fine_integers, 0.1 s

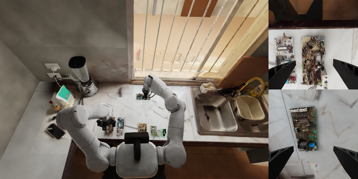R 570 -87 88, 8 17 -98, -99 14 -5, 82. L 270 225 89, -6 1 -100, 5 100 0, 89. Camera -120 23 1229, 55 -2 -83, -3 -100 1
56992,-8725,8788,-19487,22371,1207,8179,27010,22486,8929,-839,-30780,-72,8867

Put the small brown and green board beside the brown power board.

59543,-9309,6707,-20609,21753,740,8096,27015,22494,8917,-843,-30788,-68,8980
